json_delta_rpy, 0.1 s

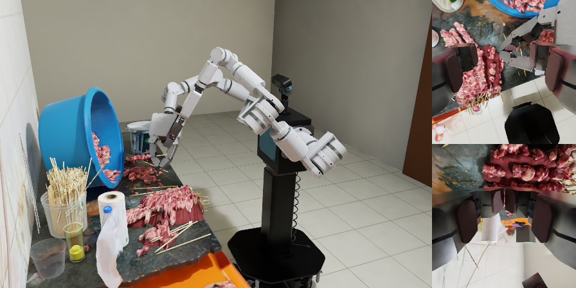R 678 105 922, 29 65 -70, -92 40 -1, 17. L 632 120 1057, 48 -15 -86, -30 -96 0, 101. Base. Head 0 26. Camera 883 1755 1640, -26 -90 -34, -96 28 0

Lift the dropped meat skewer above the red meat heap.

{"left": {"position": {"x": -0.9, "y": 0.5, "z": 0.0}, "grip": 0.98}}
